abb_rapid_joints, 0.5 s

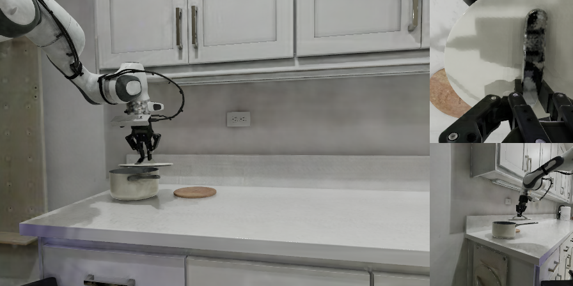R joints 19 2 13 -116 1 131 -11, 521 330 176, 19 14 -97, -66 75 -2, 22. Camera 108 -673 276, 59 80 -5, 80 -59 -1
MoveAbsJ [18.7,1.6,13.3,-115.9,1.0,131.2,-11.4], vmax, fine, tool0;
g_MoveTo 21.5;

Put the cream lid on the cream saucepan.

MoveAbsJ [19.2,0.6,14.0,-116.3,2.9,131.0,-12.3], vmax, fine, tool0;
g_MoveTo 0.1;
